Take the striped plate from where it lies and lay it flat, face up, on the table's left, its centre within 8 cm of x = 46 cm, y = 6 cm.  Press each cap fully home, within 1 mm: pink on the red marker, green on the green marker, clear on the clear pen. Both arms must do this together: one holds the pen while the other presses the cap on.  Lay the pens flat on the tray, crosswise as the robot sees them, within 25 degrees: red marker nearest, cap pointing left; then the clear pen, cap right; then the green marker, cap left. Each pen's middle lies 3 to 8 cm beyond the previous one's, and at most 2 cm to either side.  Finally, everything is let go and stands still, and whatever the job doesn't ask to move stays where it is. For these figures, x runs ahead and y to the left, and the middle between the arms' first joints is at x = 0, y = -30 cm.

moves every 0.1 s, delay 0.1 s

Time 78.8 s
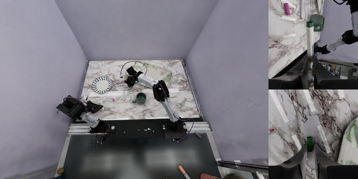C561 R486737396448584518531499595012 L433712332575525562524403510011

R505507497498500498491
R505507497498500498490
R505507497498500498491
R507499497499500499491
R508490496
R510480495501500500490 L508499508500501500490
R512469495502500501490 L517498515500502500490
R512463492499504504490 L527496525501503500490
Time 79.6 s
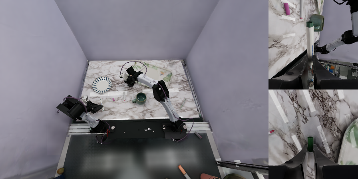C561 R486737396448584518531499595010 L436712332577525559523403512011

R511457489497508506490 L529494533503500501490
R510452489495511509490 L525493539504498501490
R508448488495514511490 L523491544505496499490
R506444488496515513490 L522488548504496497490
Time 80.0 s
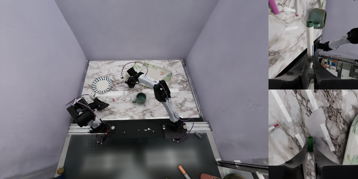C561 R489737392450585516537504593010 L446713336580530553529405511011

R503441488497515515490 L526486551505497495490
R498440496500512515490 L521483545506498496490
R494438498502512517490 L525480548507499497490
R493437498503512518490 L527479551508499498490
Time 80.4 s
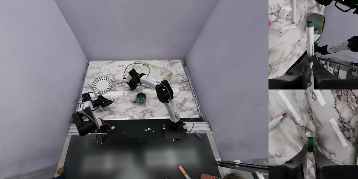C561 R492736385451586514548514586010 L454713343581529551525404514011

R495438492502513519490 L529479553509498500490
R493438497503511518490 L518482545509496500490
R491437497504511519490 L517483543510495501490
R490438496504512519490 L519481544511496501490
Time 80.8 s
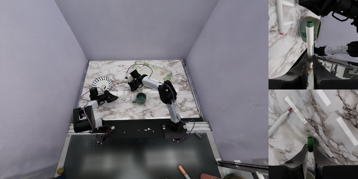C561 R493733380448584515558521579010 L464712352584528547524404515011

R493441490502513519490 L527480547511498501490
R491442494503510517490 L521479542512498501490
R490441495504511518490 L521477543513497501490
R491441494503512519490 L523477542513497500490
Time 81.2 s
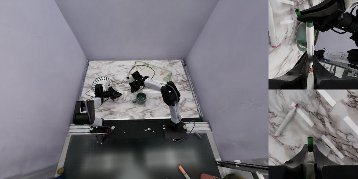C561 R494730376445582517565528571010 L472712360584530545525405516011

R494444489502513519490 L530478544513499500490
R494440485500516521490 L537480537513500500490
R493437483500518523490 L538482531513498499490
R494437480499521524490 L526481524513497499490
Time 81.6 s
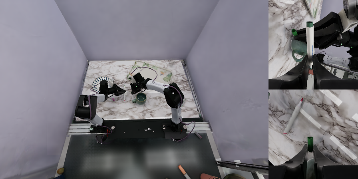C561 R495728369443580519571537559010 L482711367585531542527405515011

R494437480498522524490 L513480522513496498490
R495439479497523524490 L503478522513495498490
R496444480496523522490 L499477522513495498490
R496450489499519519490 L499478520513496498490
